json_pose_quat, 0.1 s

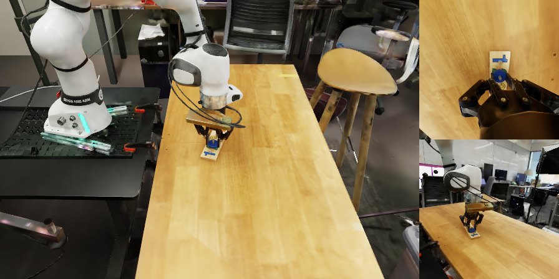R 433 -59 24, 0 0 -100, -96 27 0, 38. Camera 438 -849 731, -2 75 -66, 100 3 1
{"arm": {"position": [0.433, -0.059, 0.024], "rotation": [0.001, -0.606, 0.796, -0.002], "gripper": 0.038}}

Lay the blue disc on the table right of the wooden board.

{"arm": {"position": [0.428, -0.058, 0.035], "rotation": [0.000, -0.606, 0.795, 0.000], "gripper": 0.000}}
